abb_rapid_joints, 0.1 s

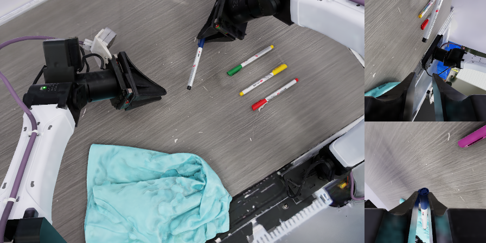R joints -2 101 68 -27 -23 51, 400 -219 102, 46 39 -80, -56 -56 -60, 13. L joints -29 125 95 -31 56 -35, 335 -51 129, -16 -86 -48, -7 -47 88, 25. Camera 146 0 759, 16 -10 -98, -53 -85 0
T_ROB_R: MoveAbsJ [-1.7,101.0,67.6,-26.6,-23.3,51.3], vmax, fine, tool0;
T_ROB_R: g_MoveTo 12.9;
T_ROB_L: MoveAbsJ [-28.8,125.4,95.4,-30.5,56.4,-35.0], vmax, fine, tool0;
T_ROB_L: g_MoveTo 24.6;

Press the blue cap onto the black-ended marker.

T_ROB_R: MoveAbsJ [-4.3,100.4,67.0,-33.4,-14.3,57.7], vmax, fine, tool0;
T_ROB_R: g_MoveTo 0.0;
T_ROB_L: g_MoveTo 25.2;
